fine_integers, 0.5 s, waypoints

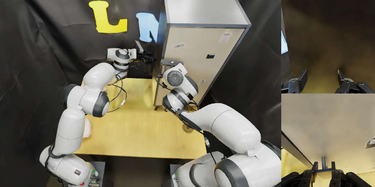R 532 -181 556, 64 -5 -76, -11 -99 -3, 31. L 762 -102 495, 30 -90 -33, -93 -35 12, 64. Camera -132 -26 1382, 54 1 -84, 3 -100 1
53212,-18057,55614,29362,-1716,10755,3088,76164,-10241,49529,17708,-11140,11543,6393

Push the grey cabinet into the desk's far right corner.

54898,-21339,54584,29058,-1989,10248,0,76046,-13752,50822,17512,-10992,11285,6312
